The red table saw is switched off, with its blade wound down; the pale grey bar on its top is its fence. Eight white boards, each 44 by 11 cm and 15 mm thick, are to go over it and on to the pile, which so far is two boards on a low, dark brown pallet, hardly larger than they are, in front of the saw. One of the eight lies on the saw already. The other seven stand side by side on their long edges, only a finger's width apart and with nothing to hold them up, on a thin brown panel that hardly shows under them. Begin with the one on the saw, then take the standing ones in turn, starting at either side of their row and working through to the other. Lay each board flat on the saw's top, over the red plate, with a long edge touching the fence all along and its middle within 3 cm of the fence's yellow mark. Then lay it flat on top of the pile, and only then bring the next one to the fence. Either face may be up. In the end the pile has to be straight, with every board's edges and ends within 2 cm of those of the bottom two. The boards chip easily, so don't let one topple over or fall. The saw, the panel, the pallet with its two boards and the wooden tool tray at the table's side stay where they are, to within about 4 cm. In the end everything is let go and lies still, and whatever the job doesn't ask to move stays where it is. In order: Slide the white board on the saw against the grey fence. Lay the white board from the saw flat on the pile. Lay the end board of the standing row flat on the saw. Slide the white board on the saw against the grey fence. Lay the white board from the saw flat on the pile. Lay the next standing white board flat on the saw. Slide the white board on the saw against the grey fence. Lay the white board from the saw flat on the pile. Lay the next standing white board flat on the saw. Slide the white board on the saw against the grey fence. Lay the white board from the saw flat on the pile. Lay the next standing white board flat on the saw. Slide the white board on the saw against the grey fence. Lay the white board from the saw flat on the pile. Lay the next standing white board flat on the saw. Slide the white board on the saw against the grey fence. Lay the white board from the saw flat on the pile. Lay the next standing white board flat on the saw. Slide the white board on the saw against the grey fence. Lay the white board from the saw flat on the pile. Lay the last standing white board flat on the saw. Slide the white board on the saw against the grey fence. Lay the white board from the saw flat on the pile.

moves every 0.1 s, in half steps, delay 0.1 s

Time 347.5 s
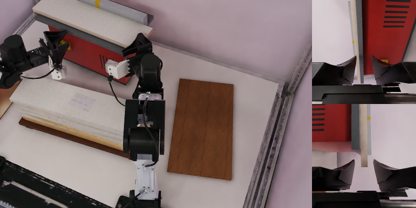C555 R485705459455502589500400502058 L424712469584507554496600492048

R502494499 L508460516517506494500
R502494499 L506462513515506495500
L503462507515506495500
L503458505515506495500
L503458505515506495500
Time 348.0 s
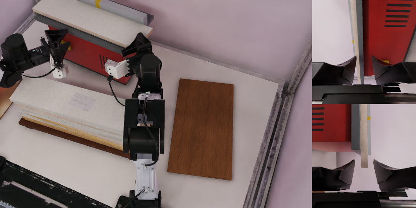C555 R485705459456501590499400501058 L424712470584507554496600492048

L503458505515506495500
L503462505514504493500
L503474501509504496500
L502490499505502497500
hold
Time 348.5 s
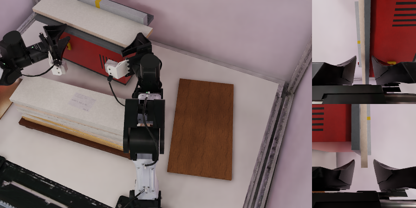C555 R485705459456501590499400501058 L425706471586501551499600499048

hold
L498506501
L498508501
L498506501
L498508501
L498506501
L498506501
L498506501
L498506501
R500500500500500500460 L498506501
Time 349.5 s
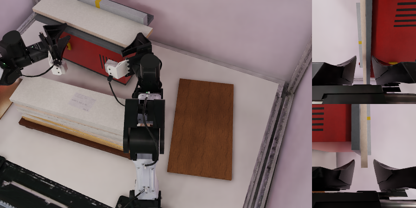C555 R485705459456501590499400501058 L425706471586500551500600500048

R500500500500500500460 L500506500
R500500500500500500460 L500506500
R500500500500500500480 L500506500
R500498500501500502485 L500506500
R500498500503500501486 L500506500
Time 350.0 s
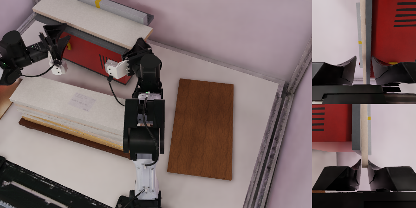C555 R485705459456502590499400501015 L425706471586500551500600500048

R500498500503500501486 L500504500
R495494494503502501490
R492490488503504501490
R481480474501510502490
R467472458501514502490
R451468439501522502490
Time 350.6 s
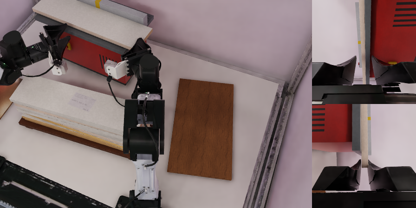C555 R483704457458502591499400502015 L425707471586501552499600500048

R444468429501526502490
R444478429504528503490
R452484437504526503490
R461488447505524502490
R484488466505518502490
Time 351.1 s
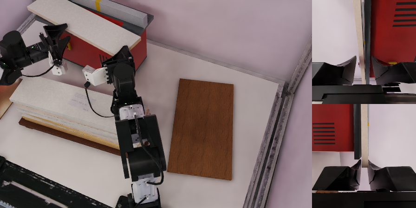C555 R471702446470503595498400503015 L425707471586501552499600500048

R488490470504516503490
R491492473504514503490
R489494472504514503490
R490496474504514503490
R492498475504512505490
